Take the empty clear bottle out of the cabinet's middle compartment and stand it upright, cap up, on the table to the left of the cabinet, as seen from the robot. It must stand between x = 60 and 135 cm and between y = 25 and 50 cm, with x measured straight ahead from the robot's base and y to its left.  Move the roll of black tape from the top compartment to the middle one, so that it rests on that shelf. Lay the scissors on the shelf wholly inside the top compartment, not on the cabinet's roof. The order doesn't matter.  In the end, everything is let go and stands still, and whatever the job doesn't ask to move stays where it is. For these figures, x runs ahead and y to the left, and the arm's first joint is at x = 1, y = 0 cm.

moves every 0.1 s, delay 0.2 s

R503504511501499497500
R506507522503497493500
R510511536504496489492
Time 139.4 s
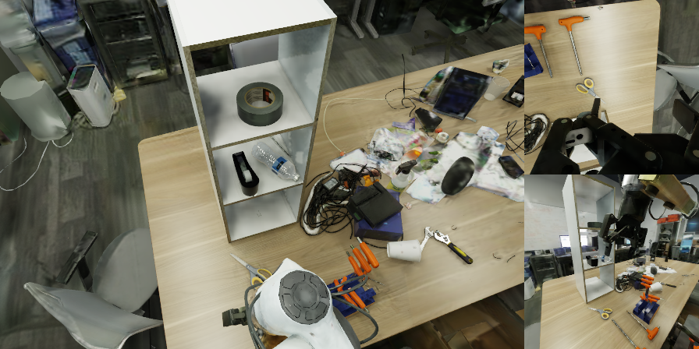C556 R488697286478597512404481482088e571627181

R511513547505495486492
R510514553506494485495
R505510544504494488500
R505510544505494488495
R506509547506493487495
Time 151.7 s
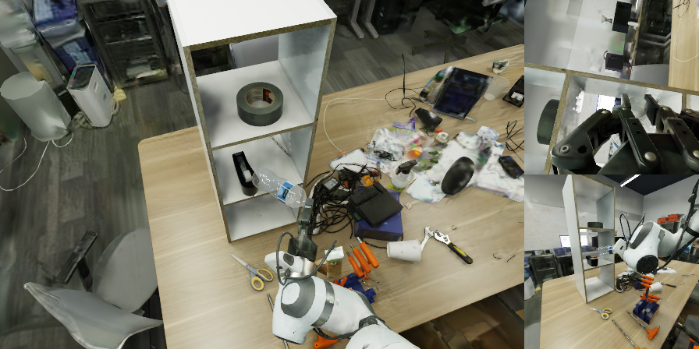C556 R526698360522498597518598498025e553620219

R468509477494492485490
R467512483494493485490
R464515487493492484490
R460518489493492484490
R456522491492491483490
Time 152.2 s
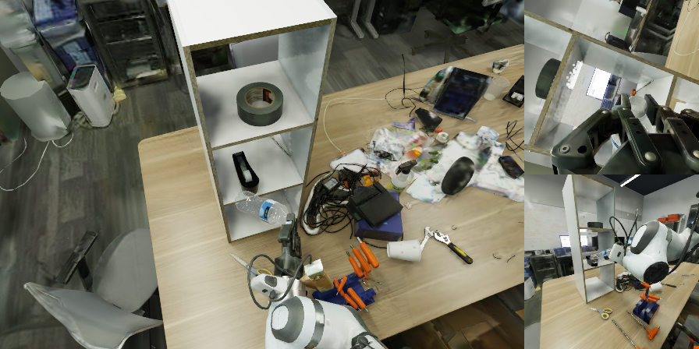C556 R515701351513499599535594496025e553619214

R454525493492491483490
R451527496492491483490
R462521500493494488490
R461521501493494488490
R459522501493493486490
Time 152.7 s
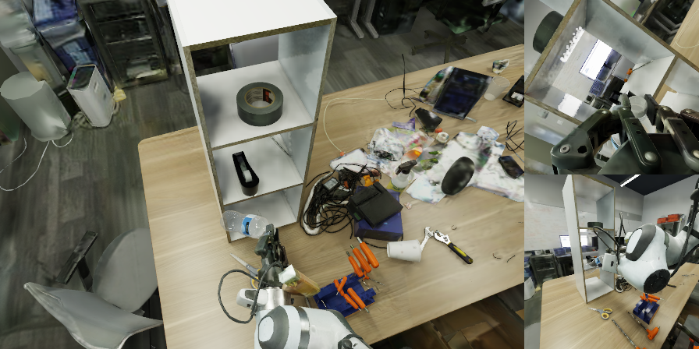C556 R499707346502504600554584496025e551620217

R453525499492492484490
R462520500493493488490
R460521500493493488490
R458523500493493486490
R452525498492492484490
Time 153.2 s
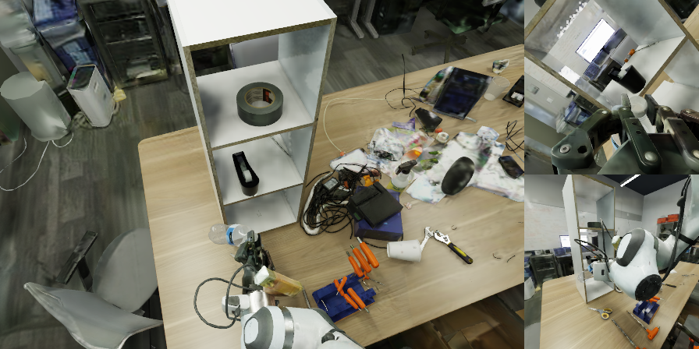C556 R487714345495509599567575497025e548621224

R461521500493494488490
R460523502493493488490
R459525504493493486490
R455527504493492485490
R451530506492491484490
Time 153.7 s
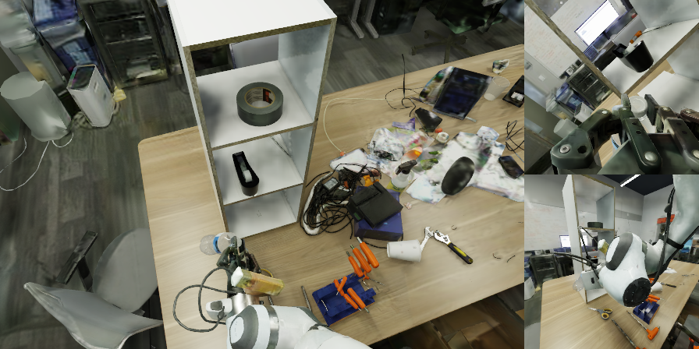C556 R475720343489515598577564499025e545623231

R450532509492491483490
R452532511492491484490
R452533515493492484490
R453534517493492484490
R454534518493492484490
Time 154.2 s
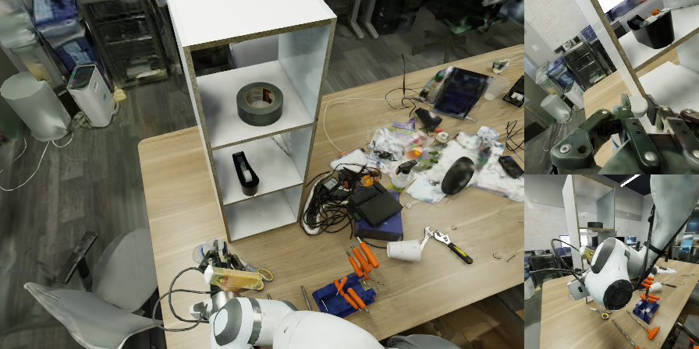C556 R460728345483523596588548504025e540627241

R455535521493492484490
R456535525494492484490
R458535526494492485490
R459536529494492485490
R460537531494492485490
